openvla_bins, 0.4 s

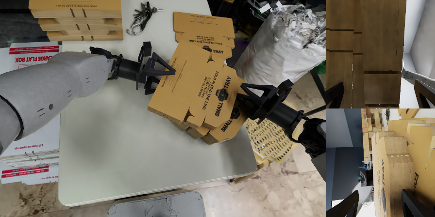R 228 -48 554, -77 -56 31, 2 46 89, 53. L 16 -85 572, 97 24 5, 14 -36 -92, 89. Camera 598, 14 -35 -93

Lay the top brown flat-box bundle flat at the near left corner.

162 129 125 129 129 133 150 135 130 127 129 126 129 36
